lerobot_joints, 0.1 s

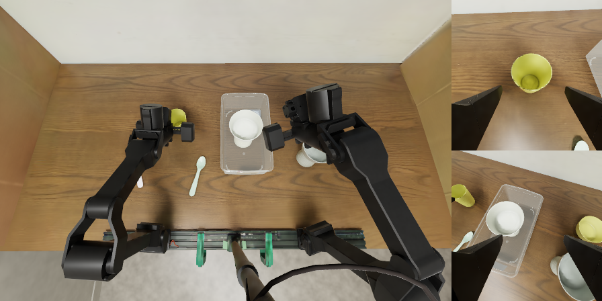R joints 18 74 74 -54 1 -1, 317 -144 267, 58 18 -80, 33 -94 2, 85. L joints -4 86 46 -9 1 0, 386 221 118, 66 -5 -75, -7 -100 1, 86. Camera 62 31 788, 32 -1 -95, 0 -100 0
{"right_j1.pos": 18.3, "right_j2.pos": 73.6, "right_j3.pos": 74.4, "right_j4.pos": -53.6, "right_j5.pos": 0.7, "right_j6.pos": -1.3, "right_grip.pos": 99, "left_j1.pos": -4.0, "left_j2.pos": 85.5, "left_j3.pos": 46.4, "left_j4.pos": -9.2, "left_j5.pos": 0.6, "left_j6.pos": -0.2, "left_grip.pos": 100}

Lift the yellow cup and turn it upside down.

{"right_j1.pos": 18.8, "right_j2.pos": 74.9, "right_j3.pos": 76.8, "right_j4.pos": -54.4, "right_j5.pos": 0.2, "right_j6.pos": -0.1, "right_grip.pos": 100, "left_j1.pos": -3.9, "left_j2.pos": 85.5, "left_j3.pos": 46.4, "left_j4.pos": -9.2, "left_j5.pos": 0.6, "left_j6.pos": -0.2, "left_grip.pos": 100}
